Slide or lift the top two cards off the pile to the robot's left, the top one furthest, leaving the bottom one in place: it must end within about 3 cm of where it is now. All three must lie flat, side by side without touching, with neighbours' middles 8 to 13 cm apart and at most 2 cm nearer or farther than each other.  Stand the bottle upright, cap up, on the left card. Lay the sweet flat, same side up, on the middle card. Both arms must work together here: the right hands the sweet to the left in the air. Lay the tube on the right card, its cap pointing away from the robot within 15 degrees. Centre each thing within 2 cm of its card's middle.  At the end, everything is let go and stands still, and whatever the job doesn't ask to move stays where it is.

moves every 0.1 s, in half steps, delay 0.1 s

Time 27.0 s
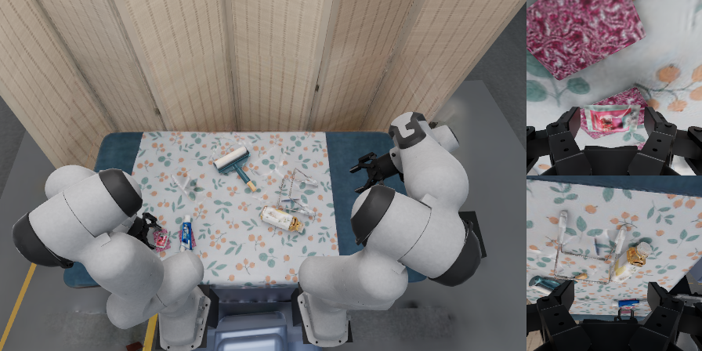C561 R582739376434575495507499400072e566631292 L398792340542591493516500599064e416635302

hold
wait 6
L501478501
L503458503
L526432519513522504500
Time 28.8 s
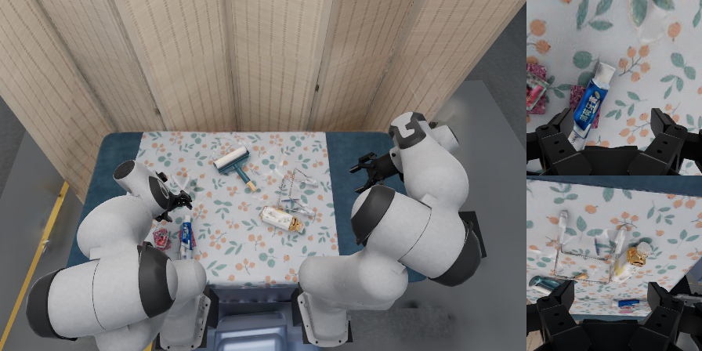C561 R582739376434575495507499400072e566631292 L428765356524597499588478543077e438632266

L606490524522570517500
L611494518522570517500
L611494518522572517500
L612496514522572517500
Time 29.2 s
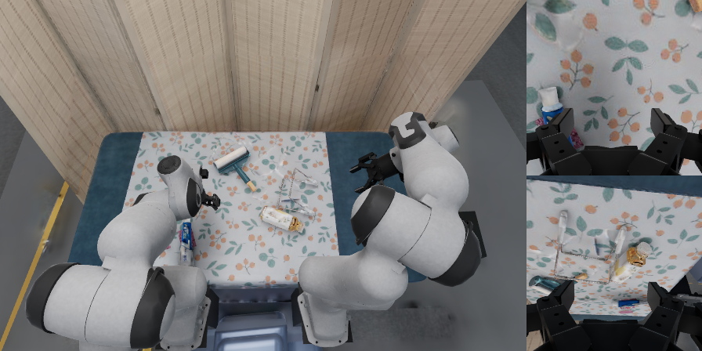C561 R582739376434575495507499400072e566631292 L451763360513599504598488488077e437633263

L615498511519570518500
L616502501516570518500
L616500498515570519500
L614504491509570522500
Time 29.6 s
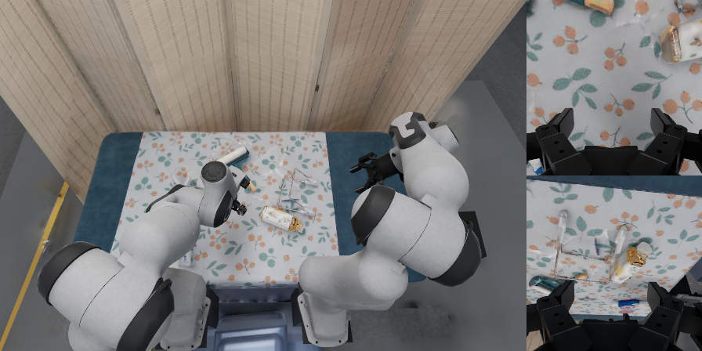C561 R582739376434575495507499400072e566631292 L476763361504599513578505437077e439632267

L613506487504570528500
L613506484503570530500
L615506484503570530500
L616510474504570528500
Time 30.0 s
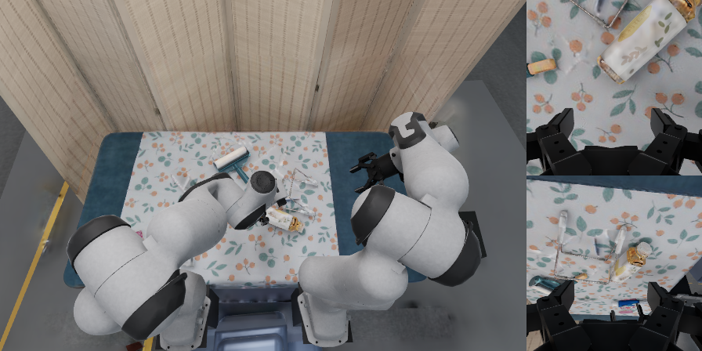C561 R582739376434575495507499400072e566631292 L500763358493598518531519407077e444632276

L618512470503568527500
L604510473502558524500
L588508478502550521500
L560506488502536515500
